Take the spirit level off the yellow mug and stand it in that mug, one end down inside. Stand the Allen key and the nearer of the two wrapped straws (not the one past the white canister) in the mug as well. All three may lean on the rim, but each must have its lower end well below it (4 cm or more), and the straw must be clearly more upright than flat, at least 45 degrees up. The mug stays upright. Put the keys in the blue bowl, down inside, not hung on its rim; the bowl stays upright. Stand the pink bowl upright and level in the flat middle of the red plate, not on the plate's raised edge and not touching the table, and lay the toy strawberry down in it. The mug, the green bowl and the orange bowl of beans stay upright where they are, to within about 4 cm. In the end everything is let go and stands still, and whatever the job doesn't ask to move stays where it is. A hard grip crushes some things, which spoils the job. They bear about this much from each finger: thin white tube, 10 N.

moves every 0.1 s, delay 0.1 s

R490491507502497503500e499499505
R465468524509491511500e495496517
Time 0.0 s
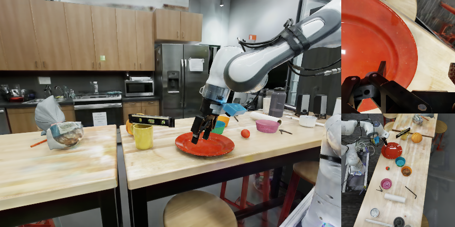C514 R526565394472596502440484422088e643465340

R436438548518483519500e488493531
R417415567525478524500e480491544
R435435552519483517500e480492538
R439441552519485514500e475492538
R452456541517488510500e477494529
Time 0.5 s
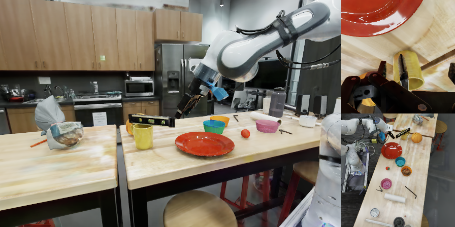C514 R507542411449585515458492409088e641464347

R465469527512492507500e482496521
R479483514506495504500
R488492506503497502500
R492495503503498501500
R494495502
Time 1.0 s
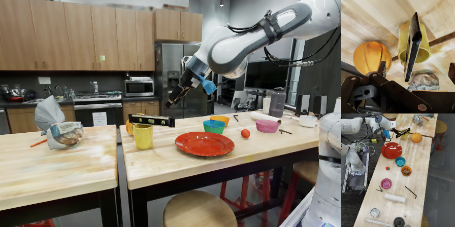C514 R499534419442579520465499406088e637463353

R494496502
R495497502
R496498502
R498499502
hold
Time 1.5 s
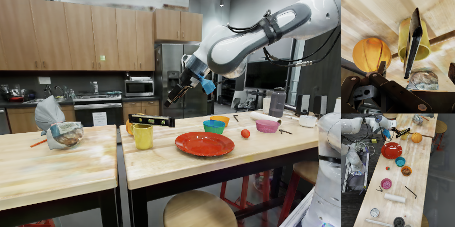C514 R497533420441578521467500406088e636462353

hold
hold
hold
hold
R497505500499500500460
R493510501499500500460
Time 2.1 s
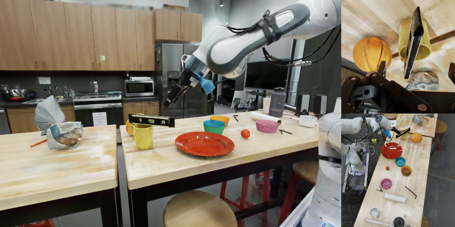C514 R497533420441578521467501406088e635462354

R484521503499501500460
R477530505499501500464
R477528505499501500480
R477528505499501500489
R479523505
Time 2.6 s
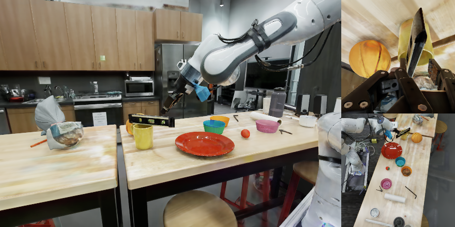C514 R492541421442578522467502406037e629462357

R481520504
R484516503498502501500
R487513503497502501500
R490510503497502501500
R491508502497502502500
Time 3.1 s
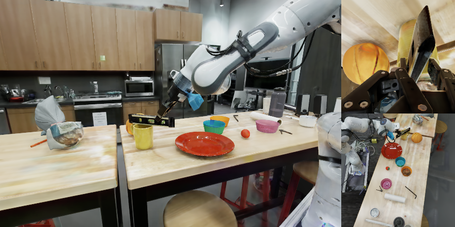C514 R486548423442579522467503406036e620462361

R492507502497502502500
R493507501498502501500
R493507501
R493507502
R495504501
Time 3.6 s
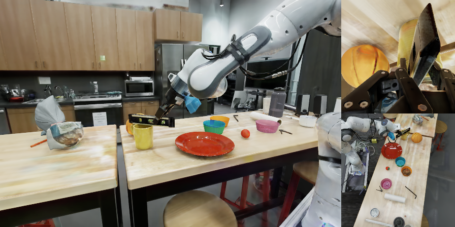C514 R484551424442579522466502406036e616463362

R496502500
R498501499
hold
hold
hold
R499500499498501501464
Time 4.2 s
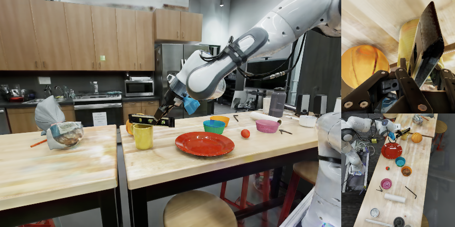C514 R483552424442579522466502406036e615463363

R499500499498501501464
R499500499499500501464
R500500499500499501480
R500500499500499500484
R500500499501499500484
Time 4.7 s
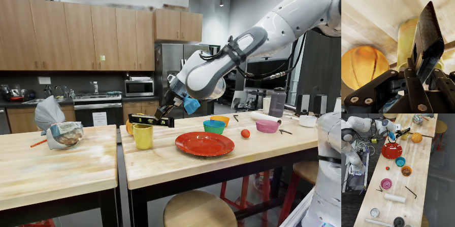C514 R482552424442578522465499406017e615463363

R500500500501499500484
hold
hold
hold
hold
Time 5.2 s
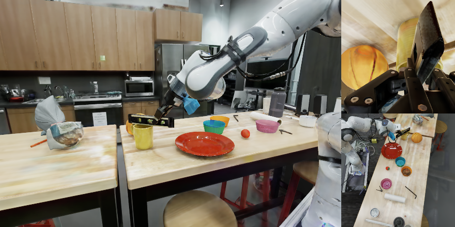C514 R482552424442578522466500406016e615463363

R501496500
R501492500
R499481500499498499490
R496470499498496498490
R496467499497495497490
R497466498497495496490
R501475498498497497490
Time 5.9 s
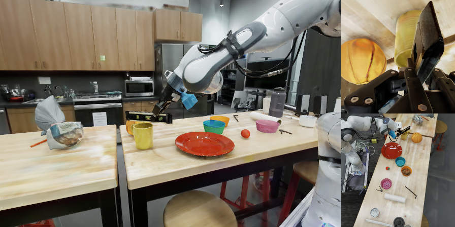C514 R480547424442579519469500405016e615463362

R504484498498498498490
R506491499
R507494499
R507494499
R507493498
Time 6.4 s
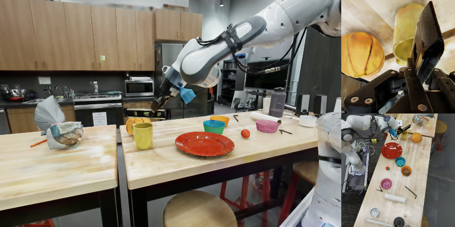C514 R479544424443580517471500404016e615463362

R506493498
R505494498
R503496498
R502499499
hold
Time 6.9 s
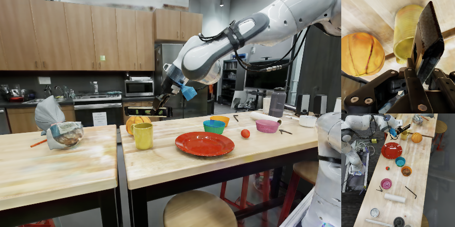C514 R480542423443581516471499404016e617463362

R500503500
R500503500
R500503500
R500502500
hold
hold
